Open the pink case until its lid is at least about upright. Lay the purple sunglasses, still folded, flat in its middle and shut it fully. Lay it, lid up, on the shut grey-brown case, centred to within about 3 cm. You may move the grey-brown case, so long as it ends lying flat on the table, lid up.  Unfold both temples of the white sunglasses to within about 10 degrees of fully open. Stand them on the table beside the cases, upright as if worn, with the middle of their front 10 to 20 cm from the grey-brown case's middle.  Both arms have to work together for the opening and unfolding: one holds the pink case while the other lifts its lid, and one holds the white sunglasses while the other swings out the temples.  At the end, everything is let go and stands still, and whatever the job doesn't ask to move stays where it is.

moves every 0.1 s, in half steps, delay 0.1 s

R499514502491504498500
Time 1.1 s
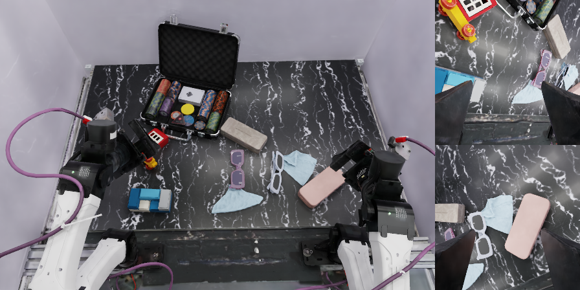C560 R585694345517556581579542455086 L444687351515569571582452530087

R495528503484510498500
R495550506471518498500
R499564507462526496500
R508570506459534494500
R512568504461538492500
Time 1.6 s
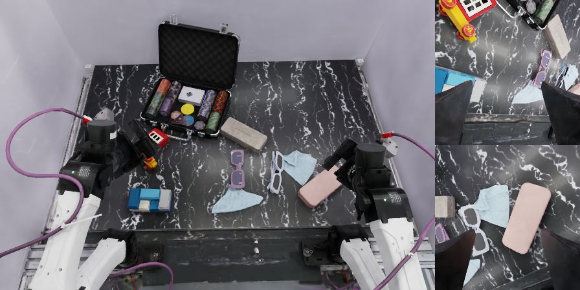C560 R581702346518568571579534448086 L444687351515569571582452530087

R510562503465538490500
R512552504469538491500
R512532504479530491500
R511520506486526492500
R508508509491522493500
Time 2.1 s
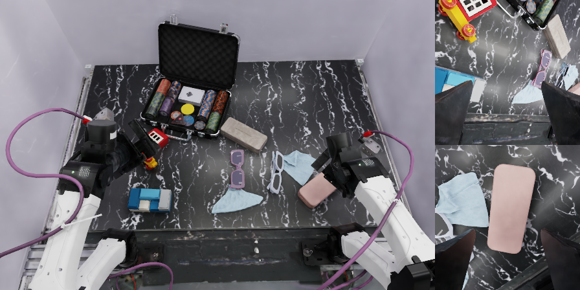C560 R581717346531584545570512430086 L444687351515569571582452530087

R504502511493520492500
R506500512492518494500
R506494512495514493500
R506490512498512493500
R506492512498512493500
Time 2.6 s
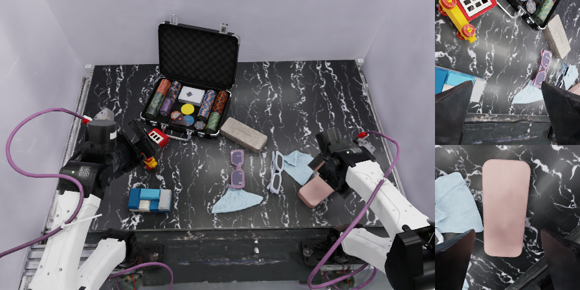C560 R580723347535588533564503423086 L444687351515569571582452530087

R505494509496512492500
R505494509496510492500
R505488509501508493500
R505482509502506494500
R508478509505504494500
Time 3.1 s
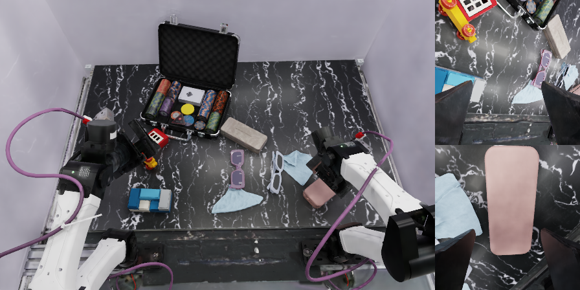C560 R580725347537589527561499421086 L444687351515569571582452530087

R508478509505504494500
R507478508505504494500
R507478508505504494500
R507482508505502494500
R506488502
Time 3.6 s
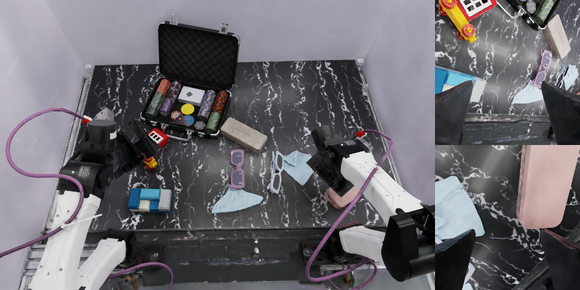C560 R580723348538588528560500420086 L444687351515569571582452530087

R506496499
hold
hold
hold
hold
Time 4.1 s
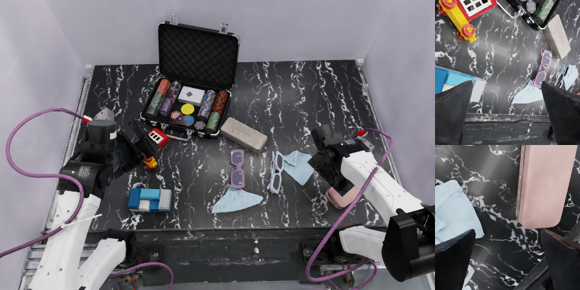C560 R581723348541587528559498420086 L444687351515569571582452530087

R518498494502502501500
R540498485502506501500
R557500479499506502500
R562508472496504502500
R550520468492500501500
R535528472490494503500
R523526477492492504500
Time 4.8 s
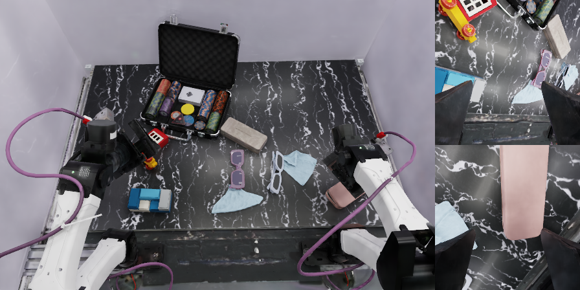C560 R591719345544586528552501415086 L444687351515569571582452530087

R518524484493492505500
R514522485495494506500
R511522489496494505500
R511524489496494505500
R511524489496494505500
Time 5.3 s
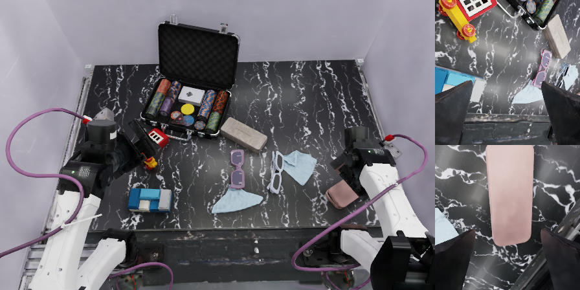C560 R596720343544586526552499415086 L444687351515569571582452530087

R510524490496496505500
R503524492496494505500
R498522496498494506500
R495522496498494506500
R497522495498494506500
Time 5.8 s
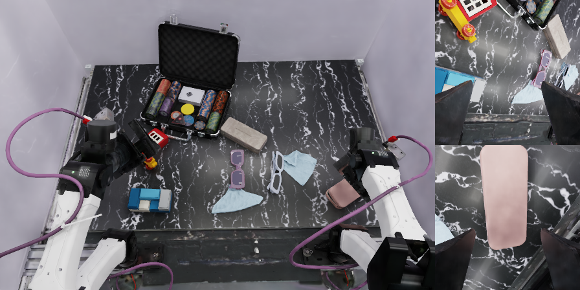C560 R598720342544586526552499414086 L444687351515569571582452530087

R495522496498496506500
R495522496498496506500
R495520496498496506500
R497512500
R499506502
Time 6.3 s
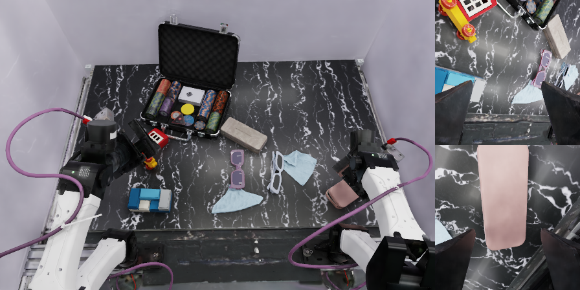C560 R598722341542587525553499415086 L444687351515569571582452530087

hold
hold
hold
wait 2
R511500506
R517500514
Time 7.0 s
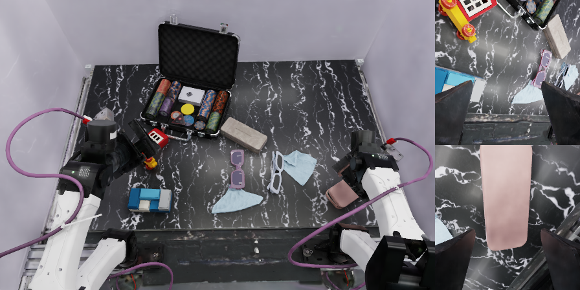C560 R598722342541587526554500416086 L444687351515569571582452530087

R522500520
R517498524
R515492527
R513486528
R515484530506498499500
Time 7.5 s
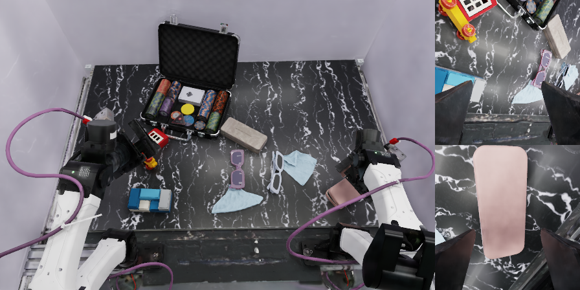C560 R601725343541588523553498415086 L444687351515569571582452530087

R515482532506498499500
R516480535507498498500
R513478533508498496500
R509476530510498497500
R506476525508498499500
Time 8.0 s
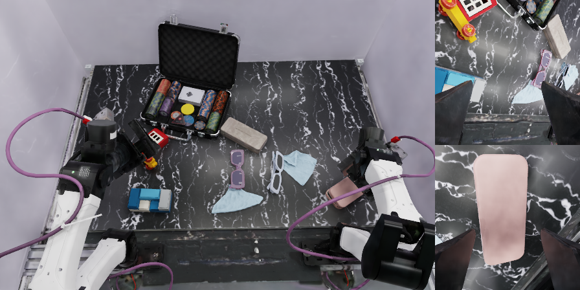C560 R603725344541589522553497415086 L444687351515569571582452530087

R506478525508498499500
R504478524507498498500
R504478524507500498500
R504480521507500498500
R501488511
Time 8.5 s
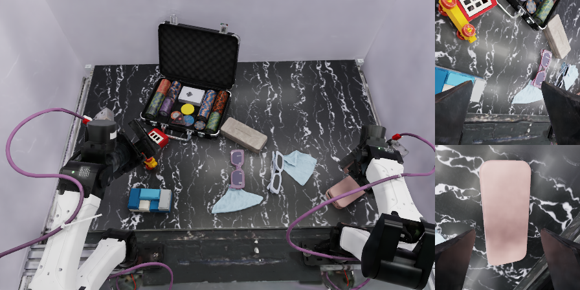C560 R603724346541588524554498416086 L444687351515569571582452530087

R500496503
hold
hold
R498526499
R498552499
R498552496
